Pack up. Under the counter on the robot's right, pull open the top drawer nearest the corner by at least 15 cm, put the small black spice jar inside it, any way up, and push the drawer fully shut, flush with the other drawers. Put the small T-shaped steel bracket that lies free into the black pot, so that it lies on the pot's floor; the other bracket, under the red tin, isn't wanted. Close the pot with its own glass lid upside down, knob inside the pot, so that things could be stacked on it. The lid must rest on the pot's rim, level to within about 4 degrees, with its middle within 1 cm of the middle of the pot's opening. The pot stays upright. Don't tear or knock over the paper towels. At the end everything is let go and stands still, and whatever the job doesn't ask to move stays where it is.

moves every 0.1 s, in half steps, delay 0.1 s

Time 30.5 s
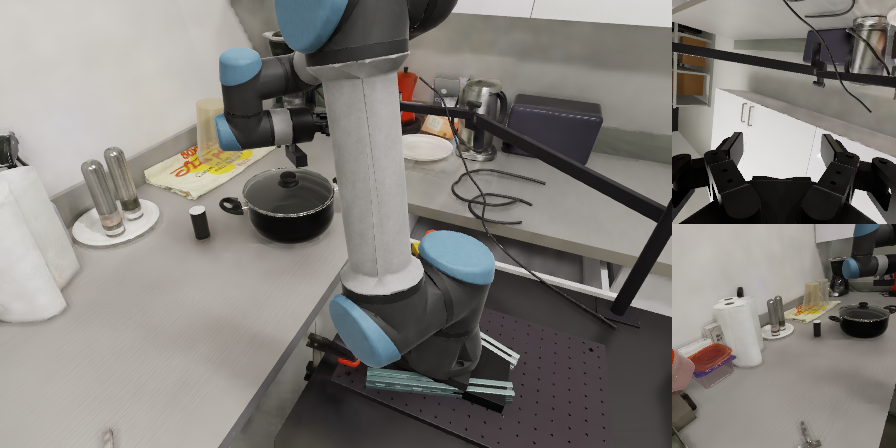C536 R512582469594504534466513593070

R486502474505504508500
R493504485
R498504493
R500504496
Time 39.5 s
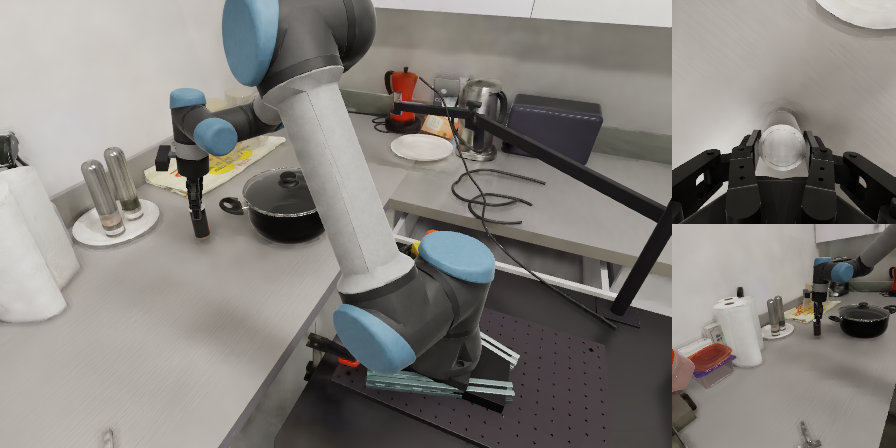C536 R408645472488599497479500598038

R499458502
R499454502
R499460502
R499470502
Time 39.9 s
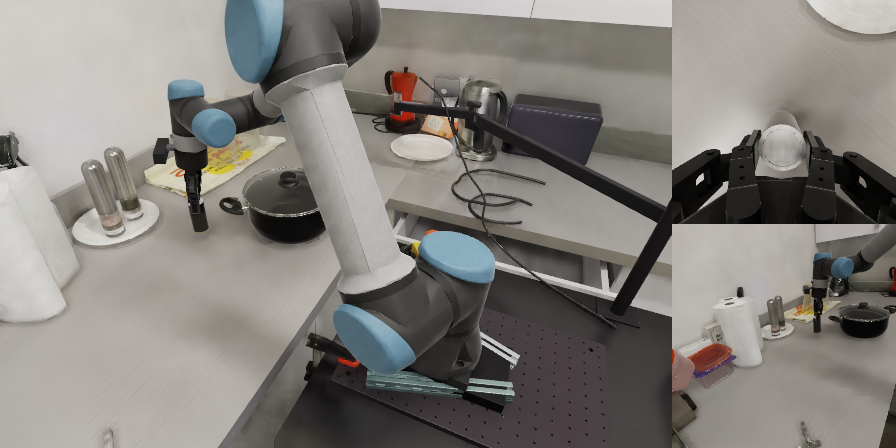C536 R408641472488599497479500598038

R499480502
R499490502
R499494502
hold
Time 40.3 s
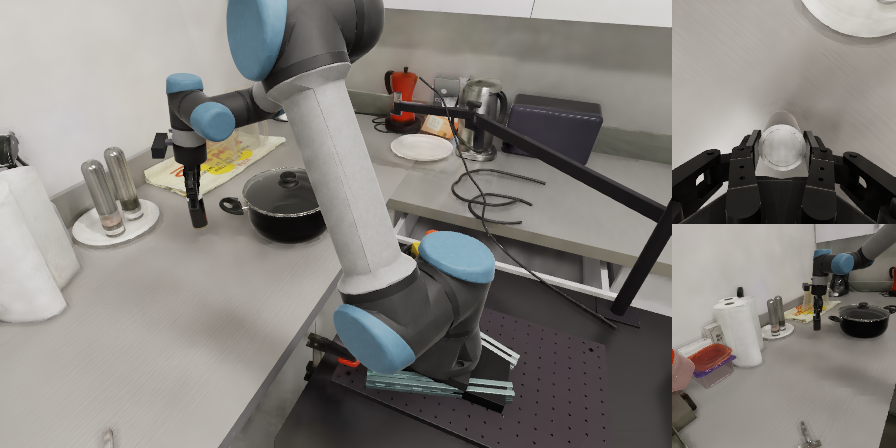C536 R408638472488599497479500598038

hold
hold
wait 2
R490440498502508505490
R477302483509526516490
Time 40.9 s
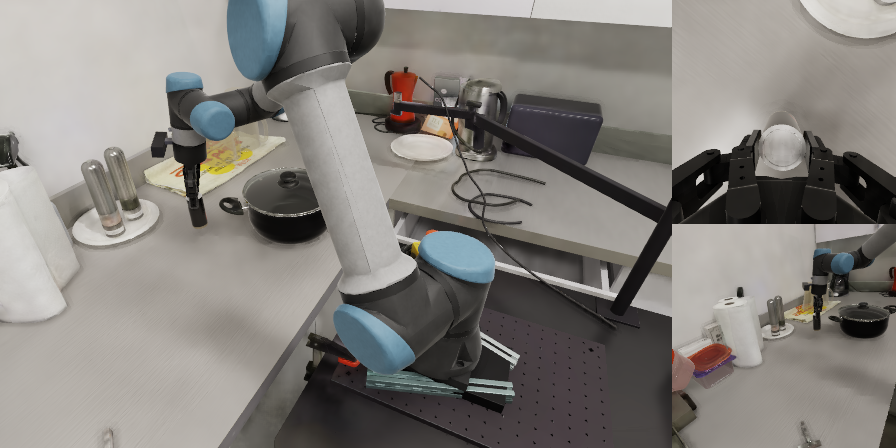C536 R408637472488599498479500598038

R471166457514544526490
R475194457513540524490
R485264460508530518490
R493296455506526517490
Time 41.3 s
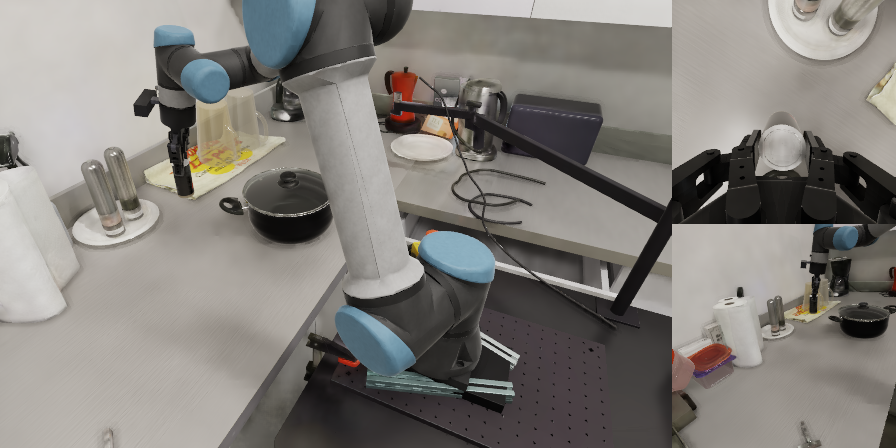C536 R405608470481598504492494600038

R498368465504516512490
R499410474501510509490
R500448483500506504490
R499474491
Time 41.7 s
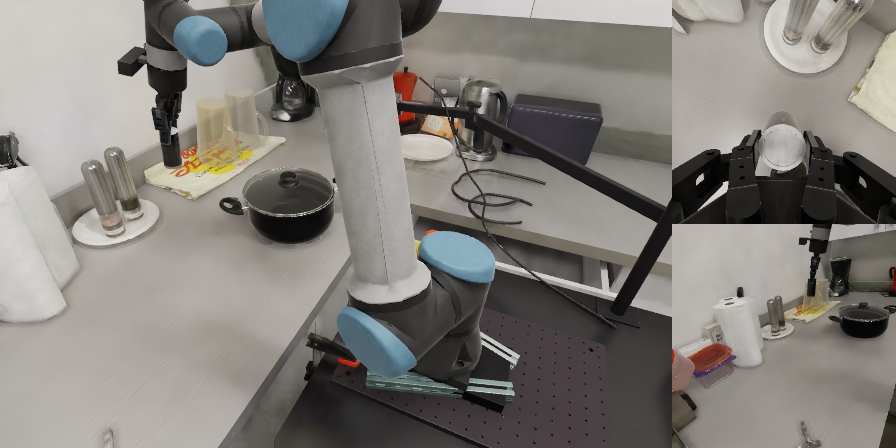C536 R404590466476597508501492600038

R498488493
R498494495
R497498497
hold
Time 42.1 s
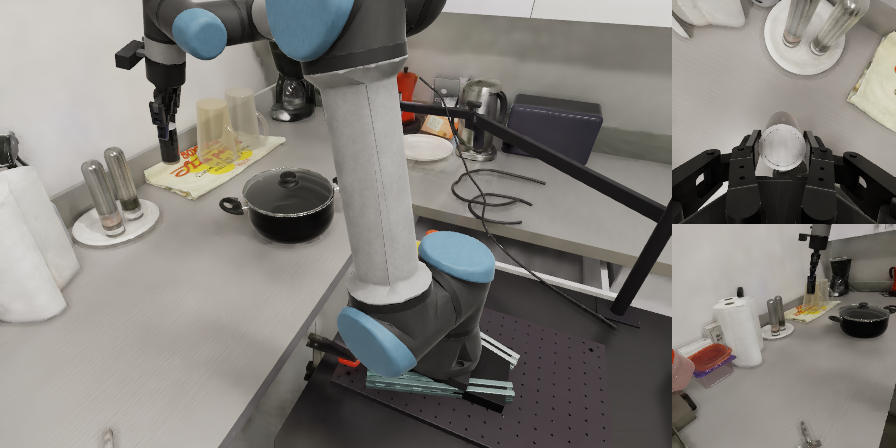C536 R404587465476597508502492600038

hold
R509504510500504500490
R540512536498516499490
R589522578496534499490
R649536621494556498490
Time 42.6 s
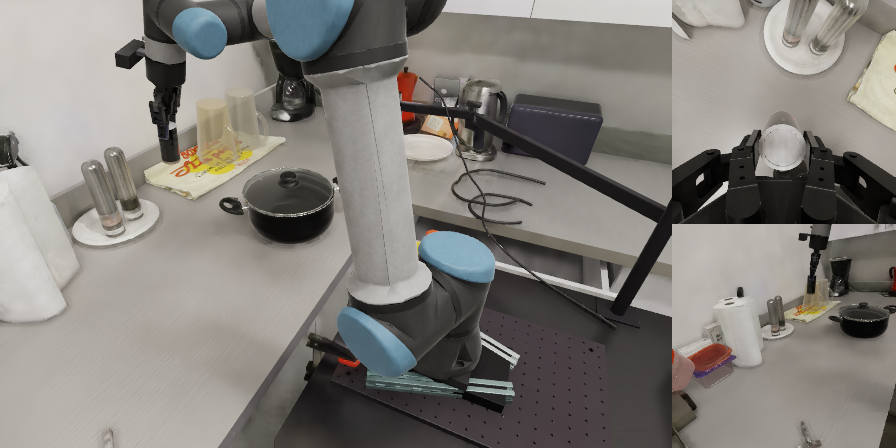C536 R405587466476597509504492600038

R716550661492578497490
R687542635494566498490
R736552647492582497490
R683540606494562498490
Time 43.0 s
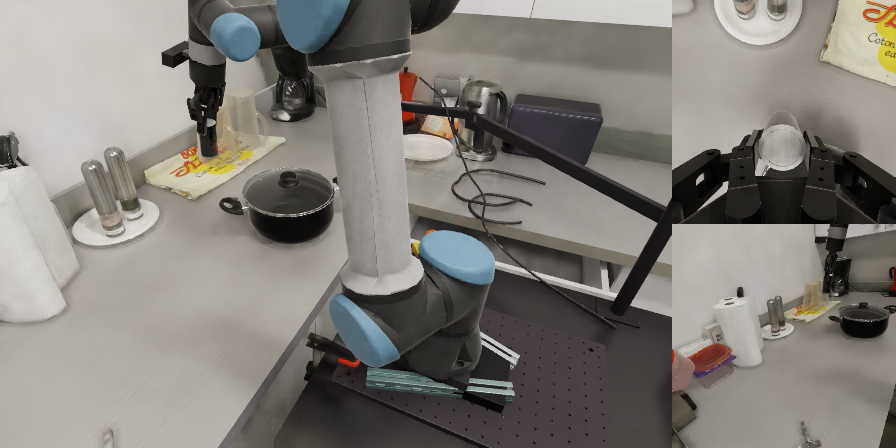C536 R425592481479597512529495595038

R740550617492582497490
R688540585494564498490
R756552593492584497490
R702542566494566498490
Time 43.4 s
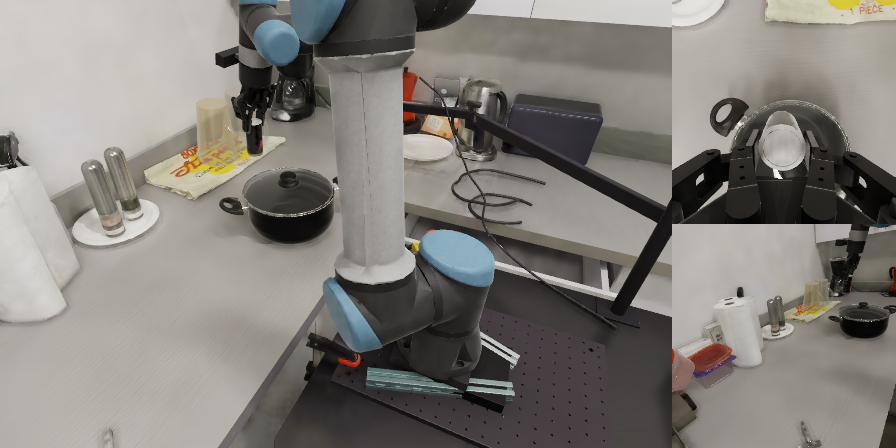C536 R450597495484598515556497583038

R767556567492588499490
R709544546494568498490
R770556538494590500490
R711544525494570498490
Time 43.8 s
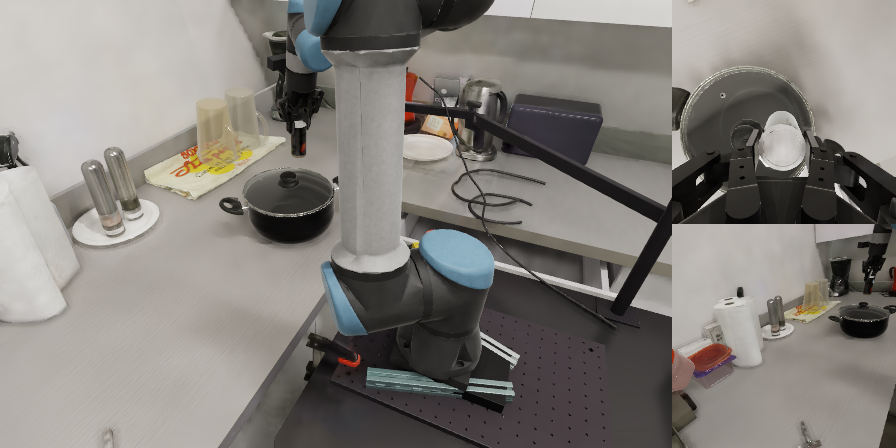C536 R477602503489598516579499561038

R765556509494590500490
R704544501496568500490
R750554482494586500490
R775562459494598500490
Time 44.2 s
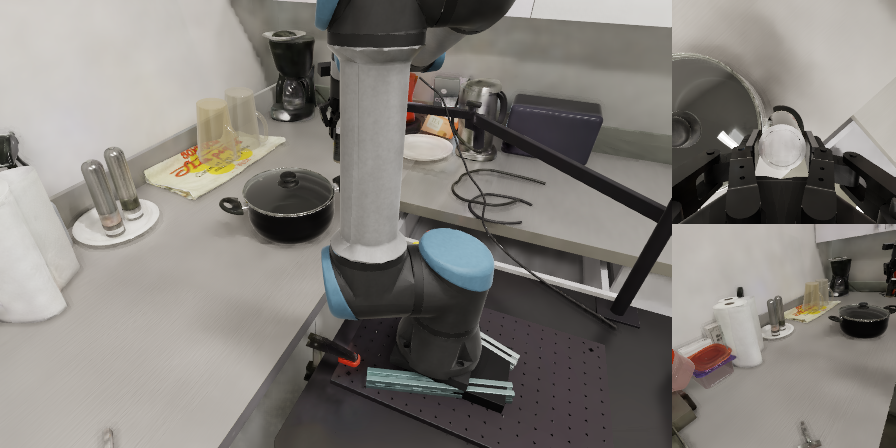C536 R505608505495599516595500532038

R726552460494582500490
R737556441494590500490
R726556426494588500490
R717554416494588500490
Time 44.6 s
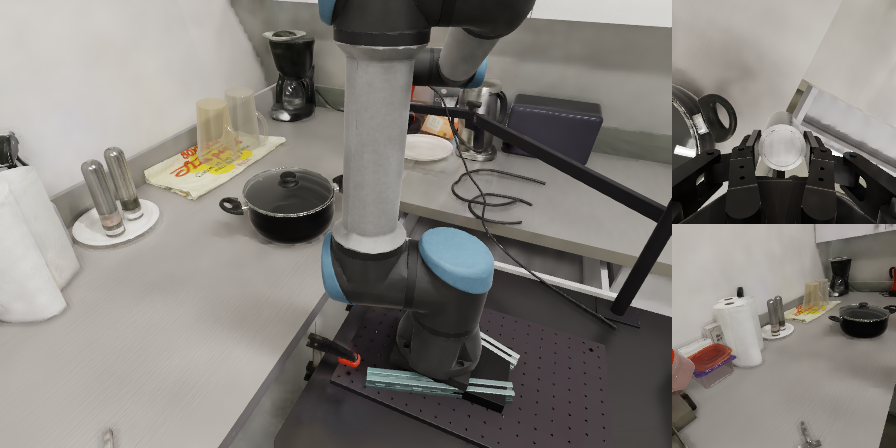C536 R534614501500599515600501496038

R689550416496578500490
R643540429496562500490
R593528449498540499490
R557518468498524499490
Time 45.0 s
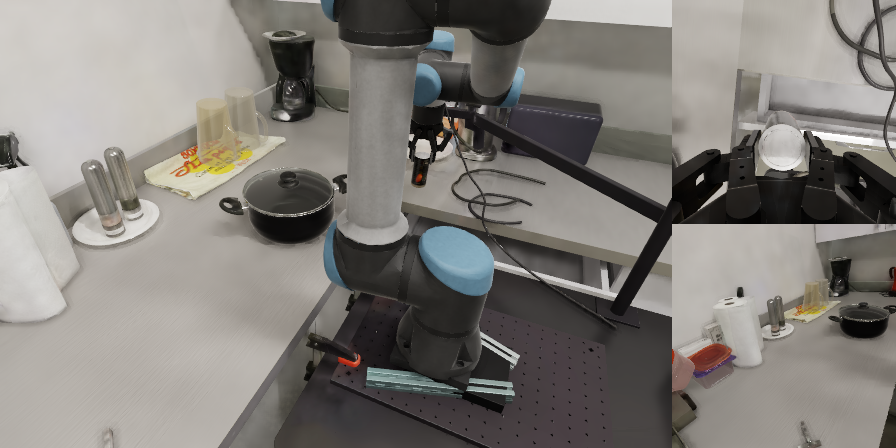C536 R557620492504599512593500464038

R530510481498512499490
R517506489500506500490
R511504493
R507504494
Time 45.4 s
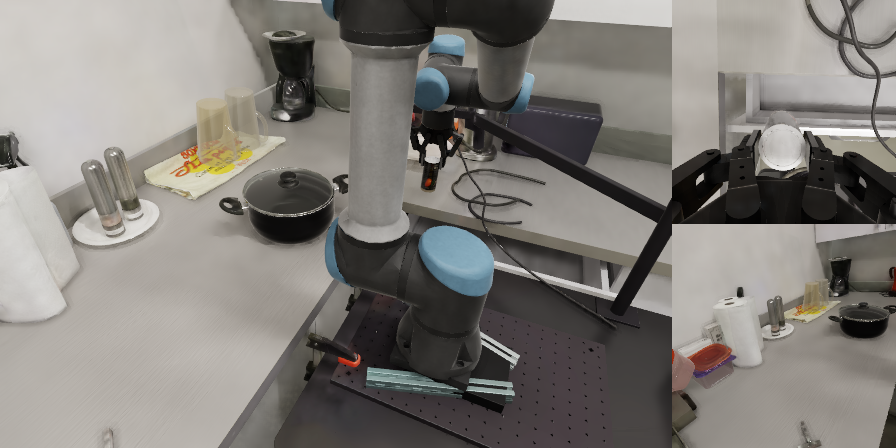C536 R561621489505599511591500458038

R505504498
R503502499
hold
hold
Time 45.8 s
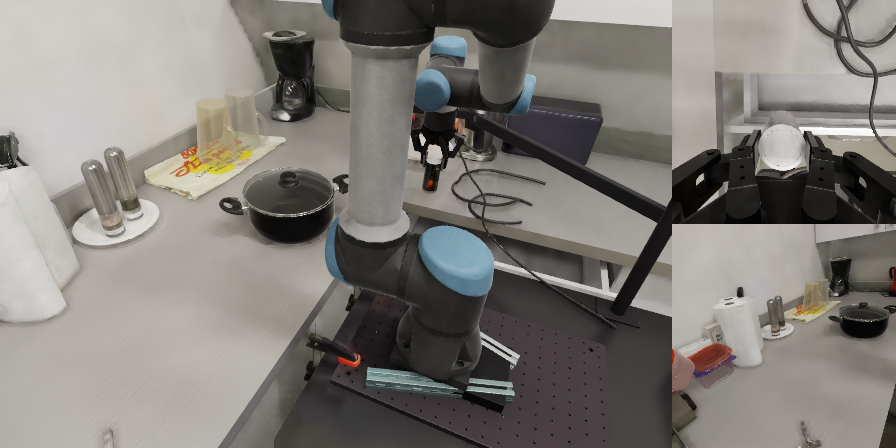C536 R562621489505599511590500457038

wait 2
R500510504
R506538517
R513580533
R521634546
R527686555
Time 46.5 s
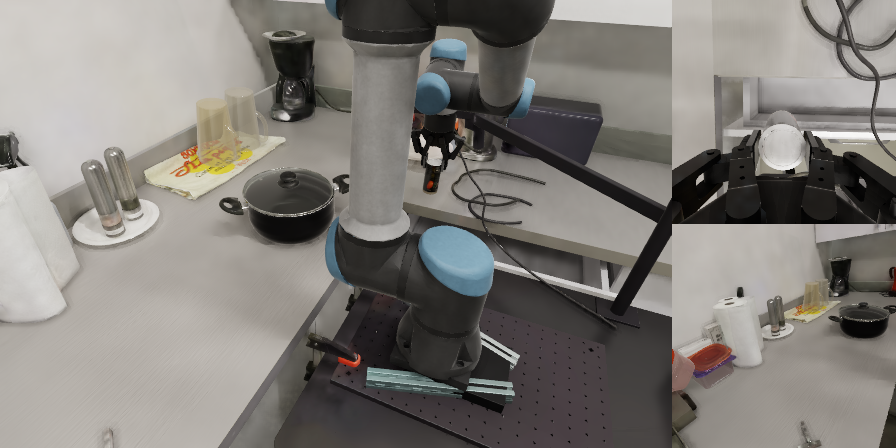C536 R563624491505599512590500457038

R527730555
R523764543
R514714526
R507724509
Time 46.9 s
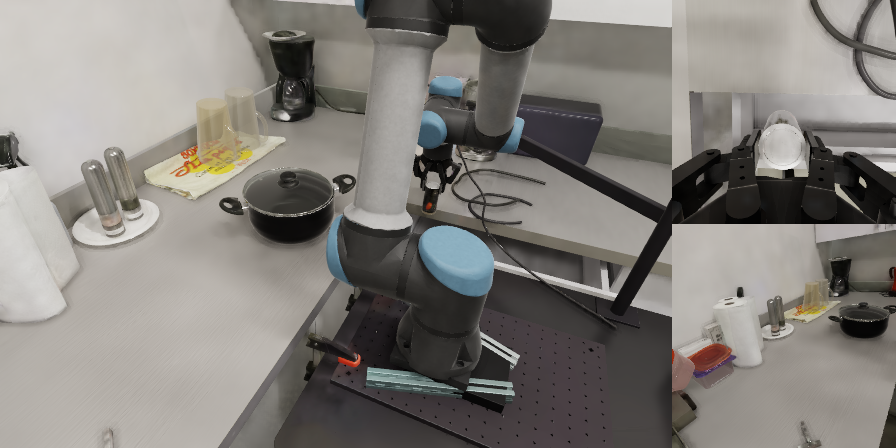C536 R567648498505599512590500457038

R499728491
R491736478
R487728465
R484700458
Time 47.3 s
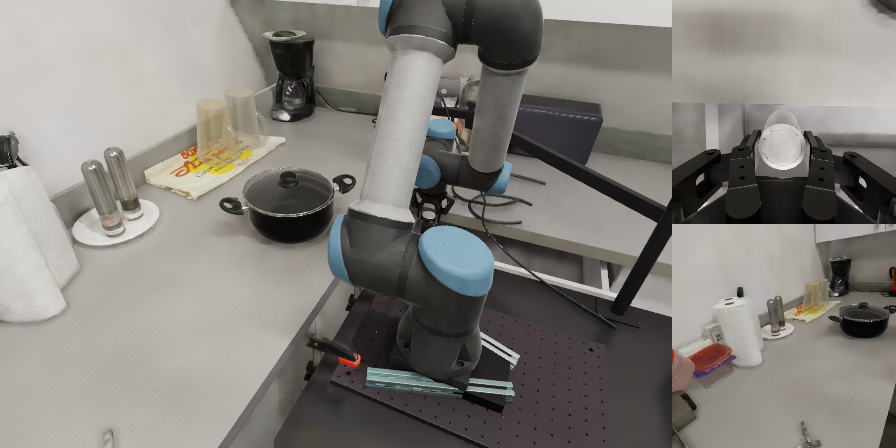C536 R567674499506599512590500457038

R483654460
R487606467
R489566477
R493540485
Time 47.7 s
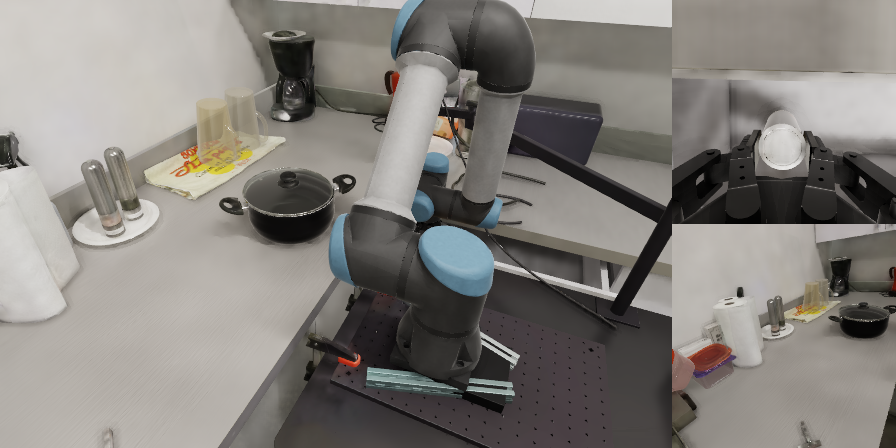C536 R566693495506599512590500457038

R496524488
R497518490
R496514492
R496512492
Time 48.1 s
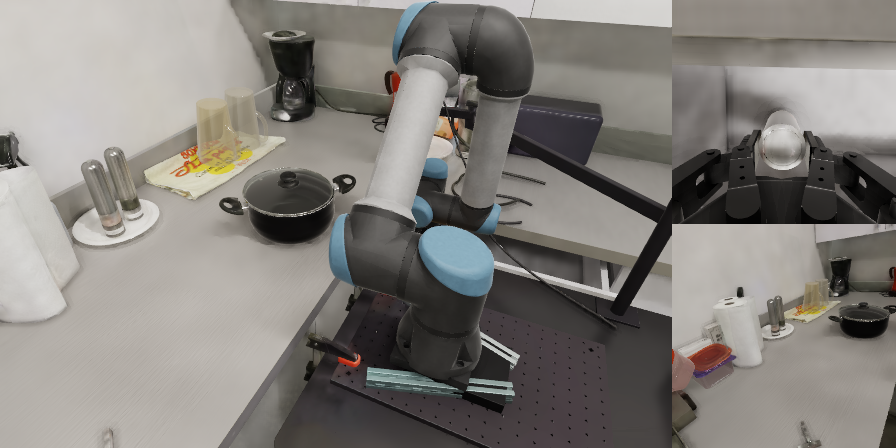C536 R565696494505599512590500457038

R498508495
R499504497
hold
hold
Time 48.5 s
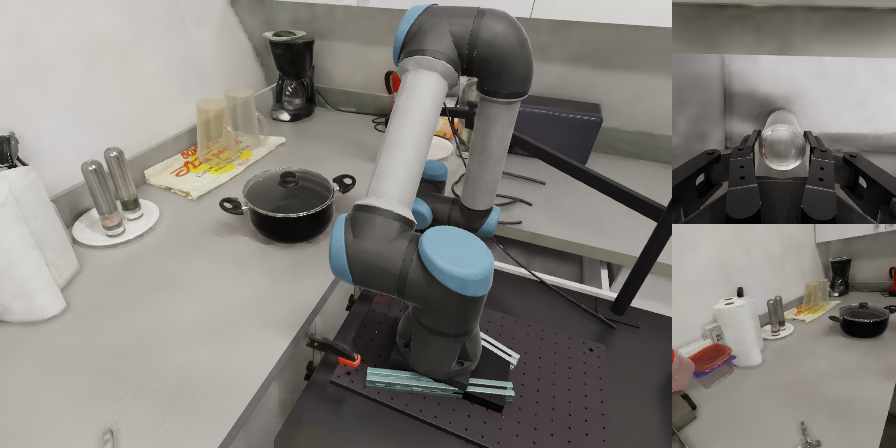C536 R565697493505599511590500457038

R500496500500500500514
R501496503500500500514
R501496503500500500514
R501494503500500500514
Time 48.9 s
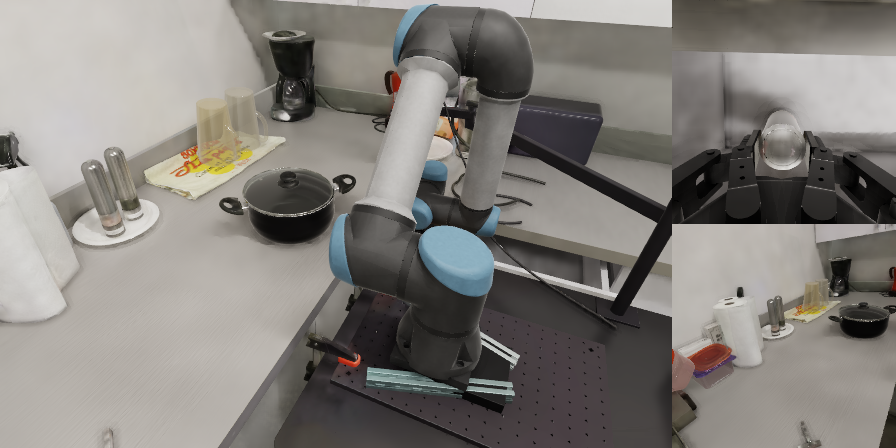C536 R565697493505599511590500457039

R501494503501500498511
R501492503
R502480505
R502468505
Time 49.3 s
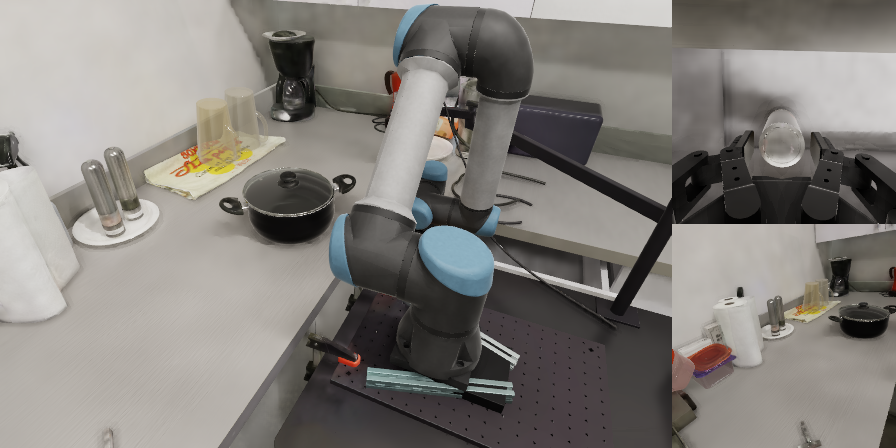C536 R565697493505599510590500457052

R500458504
R499464502
R500460500
R500458500500500500500
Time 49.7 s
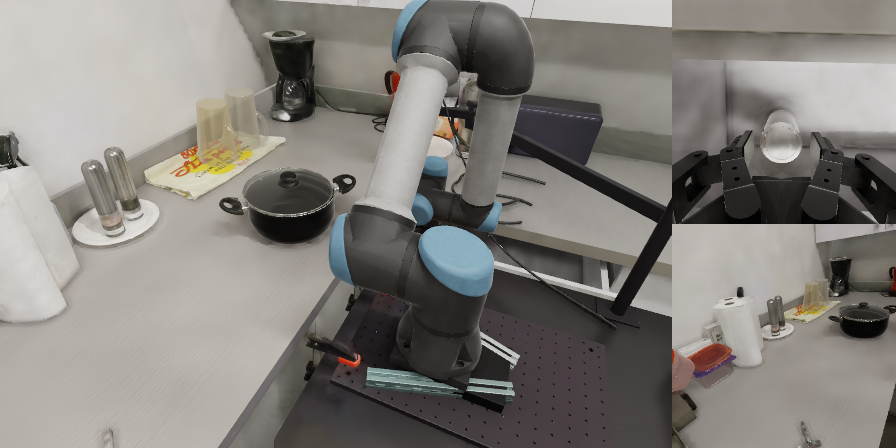C536 R565694493505599511590500457052

R501454498
R501460498
R501458496497500501481
R502456494497500501481
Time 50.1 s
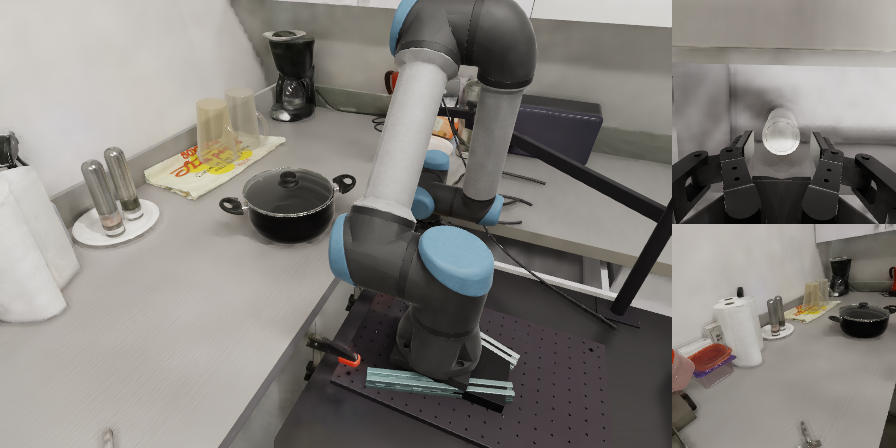C536 R565689493505599510590500457052

R505452493497500501481
R505450491497500501490
R505454493497500501494
R505454491497500503483
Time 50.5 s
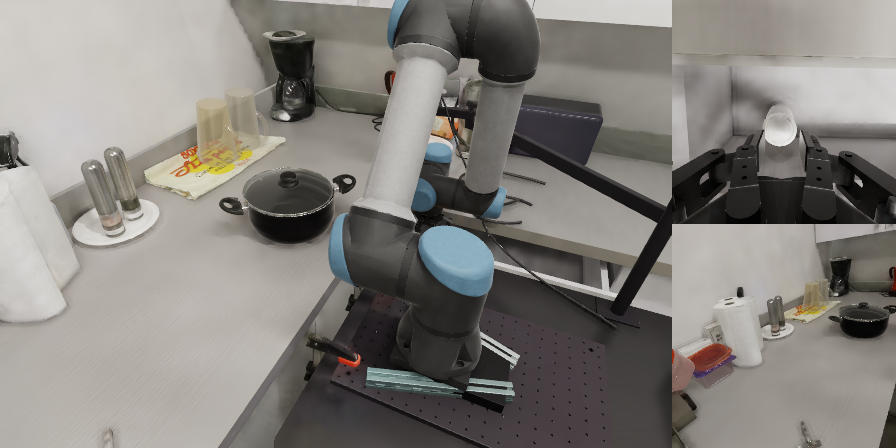C536 R566684492504600509590500457033

R505454491495500502483
R506452489495500502483
R506450489
R505454491
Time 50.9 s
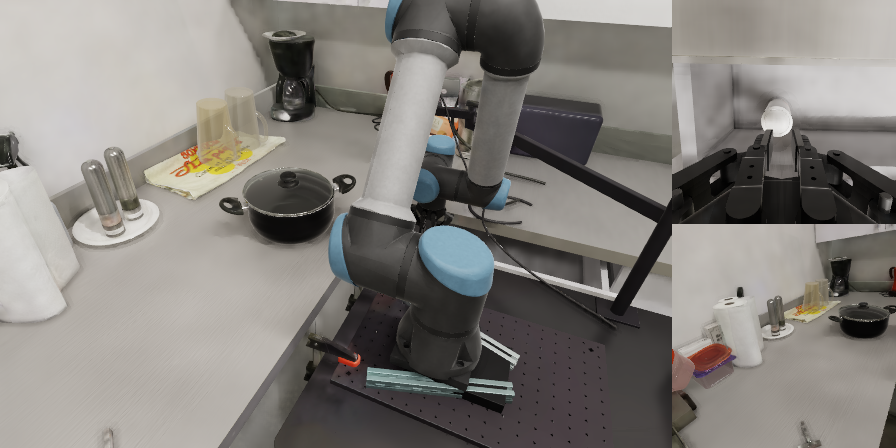C536 R566679491503600507590500457017

R505452491497500501484
R506452489496500500484
R506450489495500502484
R506450489
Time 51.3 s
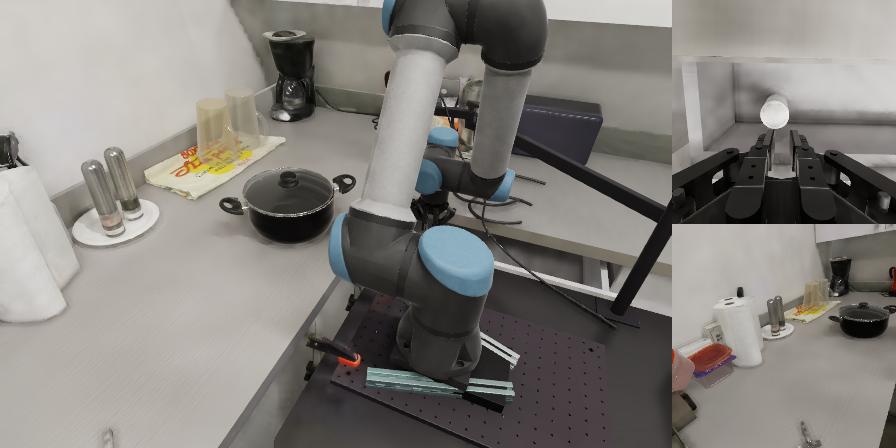C536 R567674489502600505590500456009

R507458492
R506468496
R504480500
R504486501
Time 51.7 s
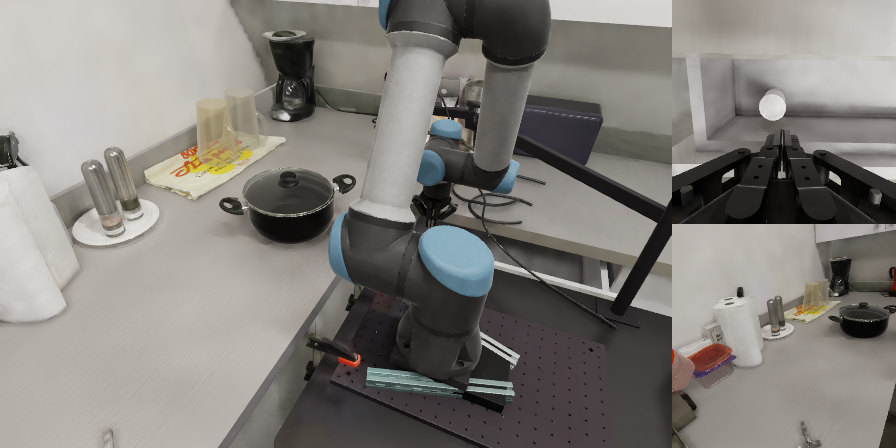C536 R567670488502600503590500456002

R504492501
R503494503
R501494503
R501496503
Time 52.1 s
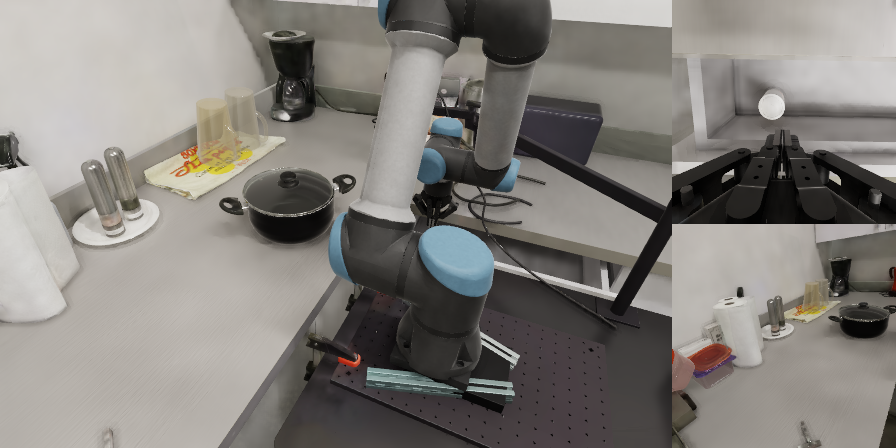C536 R567669488502600503590500456002

hold
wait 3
R521502482496500500499
R573500435491500501499
R632500368482500504499
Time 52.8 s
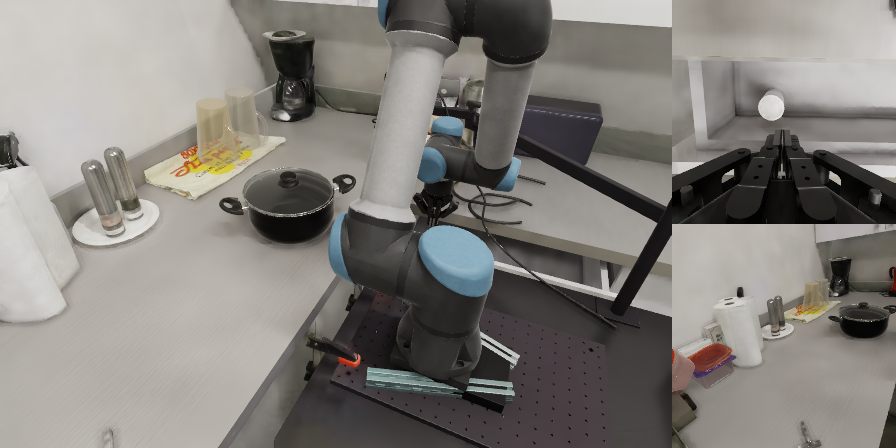C536 R568668488502600503590500456002

R676498296474500507499
R648498320478500507499
R641498288477500511499
R615498287478500513499
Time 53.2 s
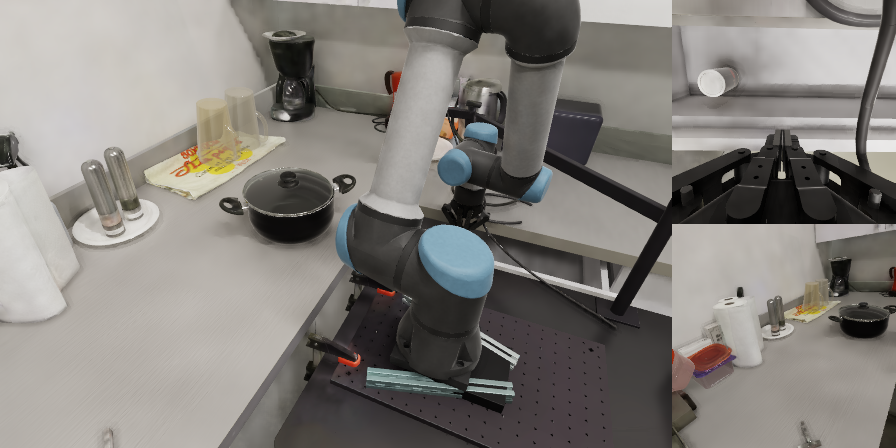C536 R586668470500600495590498457002

R588498309482500515499
R557498359485500512499
R531500409491500507499
R514500450494500504499
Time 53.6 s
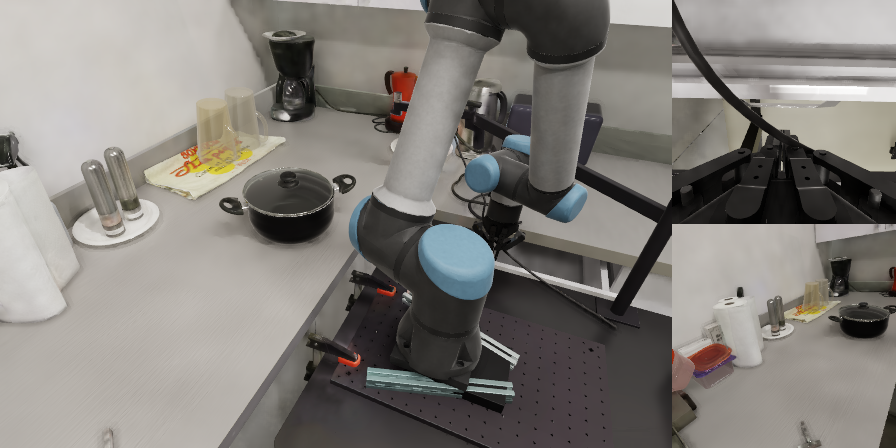C536 R598667448495599488590499457002

R505502474
R500502487
R498502493
R498502495
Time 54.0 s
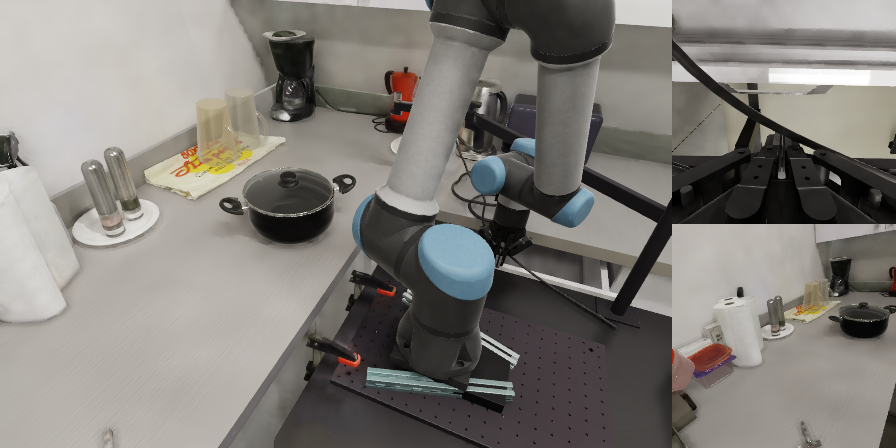C536 R600667444494599486590500457002

R497500497
hold
hold
hold
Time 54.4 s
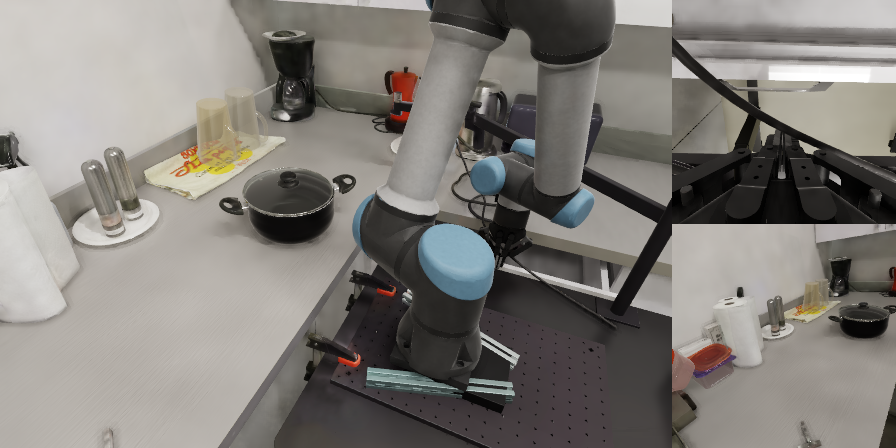C536 R599667443493599485590500457002

hold
R499512502
R499524502
R499536502
R498538499
R496544499
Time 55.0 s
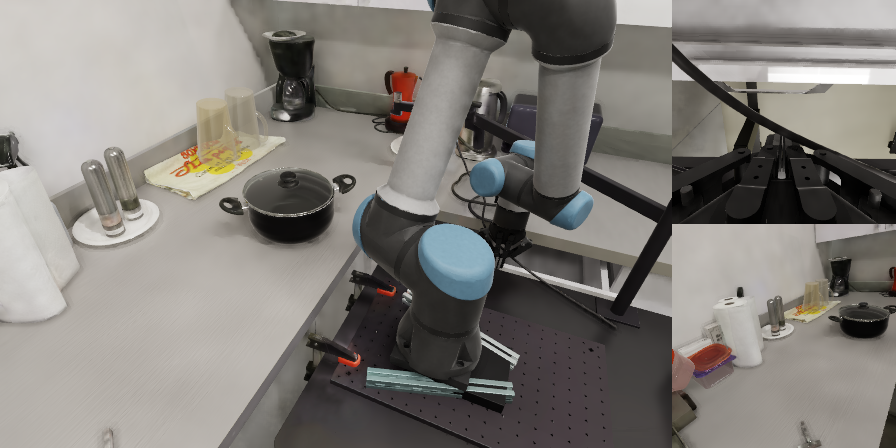C536 R600669443494599486590499457002

R496548499
R496552499
R496546499
R494548498
